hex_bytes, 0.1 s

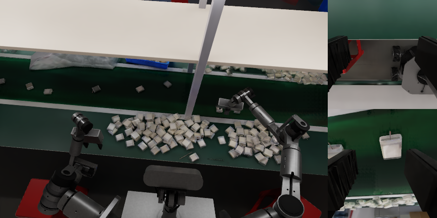R 421 1082 736, 11 90 43, -97 0 23, 51. L -388 1078 462, -2 100 -4, 100 1 -10, 72. Camera 1179, 1 83 56, 100 -2 0

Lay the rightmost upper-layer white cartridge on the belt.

7ED7FB7C9803800A7E4B180080080080080080000D
